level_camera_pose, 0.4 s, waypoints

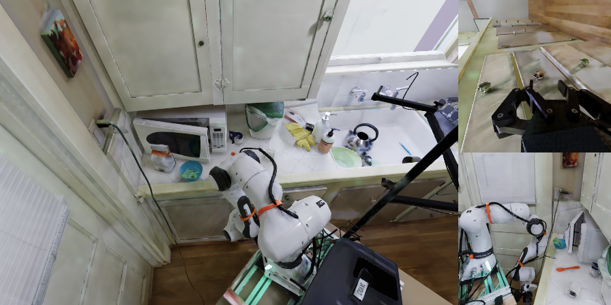R 268 1330 591, 82 30 49, -33 94 -3, 62. Camera 1051, 0 78 63, 100 0 0
R567833398582530549467594497062

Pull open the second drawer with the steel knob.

R581835405582530549467594497062
